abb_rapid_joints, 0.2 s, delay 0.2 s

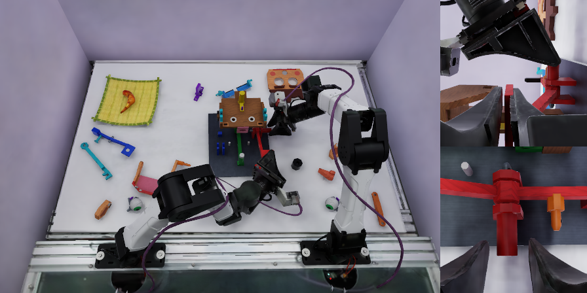R joints 5 123 90 -50 -57 -82, 410 -144 52, -1 85 -53, 100 1 -1, 32. L joints -70 127 50 78 -29 90, 277 -127 102, 75 -66 0, -1 -2 -100, 9. Camera -164 54 954, 49 -2 -87, -2 -100 1
T_ROB_R: MoveAbsJ [4.7,123.2,90.0,-49.6,-57.5,-82.3], vmax, fine, tool0;
T_ROB_R: g_MoveTo 32.2;
T_ROB_L: MoveAbsJ [-70.2,127.0,50.4,77.7,-28.6,89.6], vmax, fine, tool0;
T_ROB_L: g_MoveTo 9.5;

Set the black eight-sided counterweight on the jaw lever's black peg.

T_ROB_R: MoveAbsJ [-1.2,121.4,93.2,-62.5,-58.1,-92.1], vmax, fine, tool0;
T_ROB_R: g_MoveTo 32.8;
T_ROB_L: g_MoveTo 9.0;
